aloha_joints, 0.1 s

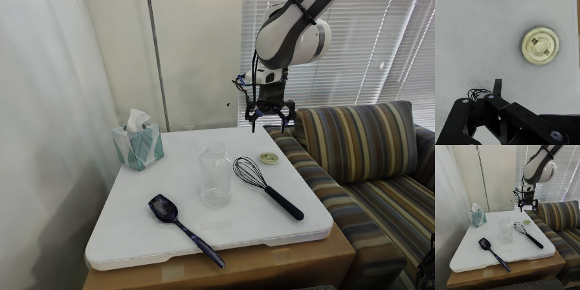R joints 2 43 -8 -95 8 137 -144, 676 -51 124, 0 -1 -100, -72 -69 0, 87. Camera 315 476 434, 66 -57 -50, -66 -75 -2
[0.043, 0.756, -0.131, -1.662, 0.148, 2.392, -2.511, 1.00]

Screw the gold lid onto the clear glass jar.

[0.032, 0.788, -0.132, -1.644, 0.156, 2.406, -2.503, 1.00]
